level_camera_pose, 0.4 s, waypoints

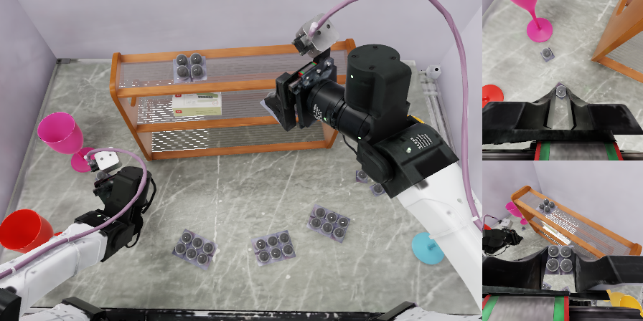R 65 489 374, -62 30 73, 76 0 65, 50. L -284 800 308, -39 60 70, 87 -1 49, 23. Camera 852, -1 90 44, 100 1 0
R516622343438530573576500565050 L429700327461560570587499549023

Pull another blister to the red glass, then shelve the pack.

R534619371485534593599501516044 L406697319415542532535501594018
